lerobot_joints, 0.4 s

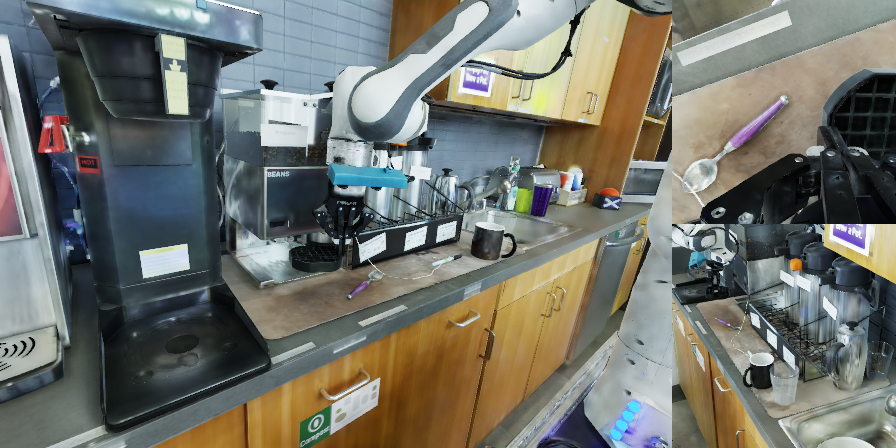R joints 0 1 25 -131 3 133 44, 470 232 270, -1 6 -100, 36 93 5, 1. Camera -17 631 504, 75 -60 -27, -61 -79 5
{"j1.pos": 0.4, "j2.pos": 1.5, "j3.pos": 24.6, "j4.pos": -130.6, "j5.pos": 3.3, "j6.pos": 133.3, "j7.pos": 43.6, "grip.pos": 2}

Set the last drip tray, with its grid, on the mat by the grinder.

{"j1.pos": 1.4, "j2.pos": 10.0, "j3.pos": 23.9, "j4.pos": -132.8, "j5.pos": -3.9, "j6.pos": 144.0, "j7.pos": 48.4, "grip.pos": 0}
